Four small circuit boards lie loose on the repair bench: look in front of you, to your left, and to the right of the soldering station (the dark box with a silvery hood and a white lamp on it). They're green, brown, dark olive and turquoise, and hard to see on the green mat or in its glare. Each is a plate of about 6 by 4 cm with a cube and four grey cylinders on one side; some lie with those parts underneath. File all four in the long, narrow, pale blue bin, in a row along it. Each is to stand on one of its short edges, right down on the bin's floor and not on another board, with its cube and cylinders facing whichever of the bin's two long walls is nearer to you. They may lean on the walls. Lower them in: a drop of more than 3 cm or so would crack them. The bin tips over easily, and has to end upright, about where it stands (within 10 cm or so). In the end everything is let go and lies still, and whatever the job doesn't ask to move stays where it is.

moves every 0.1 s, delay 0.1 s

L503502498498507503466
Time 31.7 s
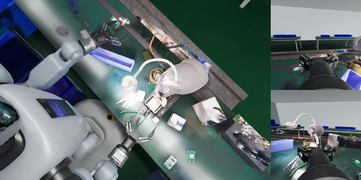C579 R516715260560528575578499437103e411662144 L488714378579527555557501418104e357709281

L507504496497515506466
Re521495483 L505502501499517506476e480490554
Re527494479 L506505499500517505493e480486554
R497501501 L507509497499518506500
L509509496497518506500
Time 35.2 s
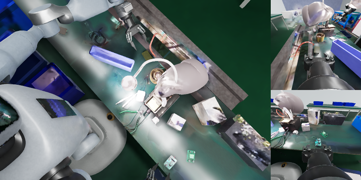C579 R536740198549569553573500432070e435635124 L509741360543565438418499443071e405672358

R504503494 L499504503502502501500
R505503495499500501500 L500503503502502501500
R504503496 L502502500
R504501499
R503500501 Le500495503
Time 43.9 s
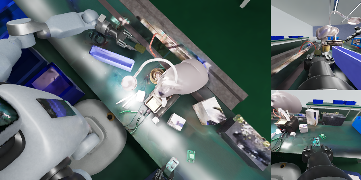C579 R543739200547571552573500432043e441636123 L504738359586518453452500412041e371683350

hold
L495491506498492500490
L489483512497484501490
L483482508497483502490
L487479502496484502490
L488480499494485502490
L487480500494484502490
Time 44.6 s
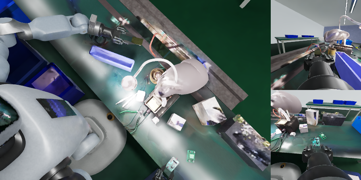C579 R543739200547571552573500432043e441636123 L499729367596519480481493402041e353678348

L488483498493484503490
L489483495493485504490
R491499512502495500490 L490485495494488504490
R482498525505490500490 L492487494494490503490
R478498529506489501490 L493490496494490503490e487493494
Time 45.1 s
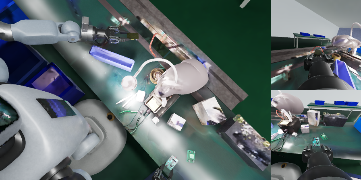C579 R541738203545570556577502436043e442636122 L494722369597524505510481402041e339669345

R479498528506490501490 L493491495494491504490e488493495
R479498529505490501490 L493490495494491505490
R479498530505489501490 L493490495494492505490
R480497531506489501490 L493490493494492505490
R480498530506489501490 L493491494494492506490
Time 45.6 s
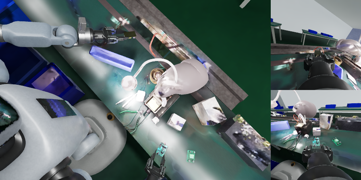C579 R530736219531564571588510453043e446637122 L490717369592534520530471409041e334665344

R480499528506489501490 L494490492493493507490
R480500527505490501490 L493490492495494508490
R480500527505490500490 L493489492496495509490
R480498529505489500490 L494489492496496510490
R480499529505489501490 L494488494499498510490
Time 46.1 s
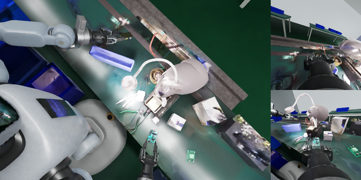C579 R519735235515556582595515472043e454640122 L486715366582551527547468418041e334661346

R480499529505489501490 L493489495501500511490
R481500527505489501490 L492491496502501512490
R481499527505489501490 L491490497504501511490
R480500527504488500490 L490491497506501511490
R480499527504489500490 L490492496506501510490
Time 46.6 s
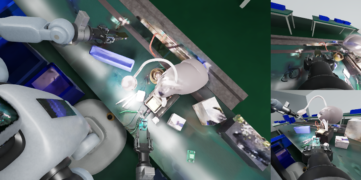C579 R508733250497547588598518494043e466647124 L481711364568567529553482417041e338661349

R481499527504489500490e520519509 L488494493502498509490e511495511
R479499527504487500490e521521510 L484497491499494510490e514495512
R482499524504489500490 L484496493500494509490
R482499523503488499490 L488498489497493507490
R478498524503486498490 L488502487493490506490
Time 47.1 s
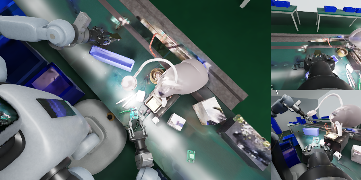C579 R496732264477540589597518517043e477656128 L473710361552578535562493422041e344661353

R484497520503489497490 L493501490494492504490e513494511
R483497519502489497490 L493501491493492504490e513488513
R479497522502486496490 L489502491491489505490
R485496518502490497490 L494502493493492503490
R485495518501490497490 L495503492493492503490e511492509
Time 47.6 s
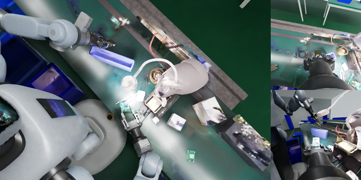C579 R486730275459538583591512539043e486665136 L467711355539587530575489435041e352662357

R478495521501486496490 L492504490490489505490e514487512
R486493518502490496490 L494502496494492504490
R487494516501491496490 L496502497494493503490
R483495516500489496490 L494505491491492504490e507480511
R484492518501489497490 L494503496493492504490
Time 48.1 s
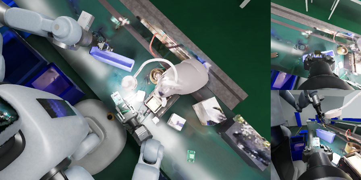C579 R477727284446540574582506557043e492673144 L464713349529593521585485449041e357658361

R492496511501494498490 L497502500497495502490
R495498508501496498490 L497502499497496502490
R493499507500495498490 L496503496496495502490e502486505
R493497509500495499490 L497502499496495502490e501485505
R495499507500496499490 L497502500497496502490
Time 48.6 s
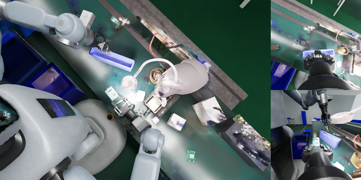C579 R472725289439541567575502567043e496679151 L463714346523596515589485458041e359651364

R496500506499496498490 L498502501498497501490
R496500505499497499490 L498502499498497501490
R496498506500497499490 L498502499497497501490e501488503
R495500505500497499490 L498502498497497501490e501486504
R498500504 L498501503499497501490
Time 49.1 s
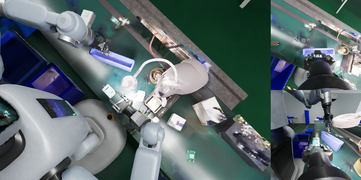C579 R469723292435543563570501571043e498682156 L462714344521597511592484463041e360648366

R500502501
R501502500 L499501502
R500502500
R500502500
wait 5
L501513499498501503490
L501526497496501505490
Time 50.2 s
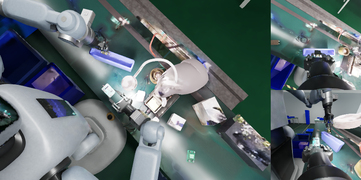C579 R468724293435543562569500572043e498683157 L461715345520598510592485465041e361647366

L501532498496501507490
L501531501496501507490
L501518502498500504490e511498503
L500517501498500504490e510495504
L502517502498501504490
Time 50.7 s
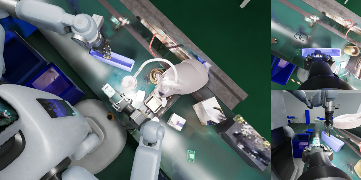C579 R468724293435543562569500572043e498683157 L462728345510599504593492464041e366650367

L501519501497500504490
L501511500498500502490
L500509500499501502490
L501509499e508496503
L500510499499500502490e508495503
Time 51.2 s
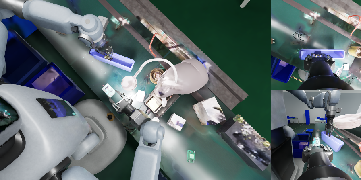C579 R468724293435543563569500572043e498683157 L462735345505600500593495464041e370651367

L501507500
L502507500500500501490
L501508499499501501490
L500508499
L500506499500500501490
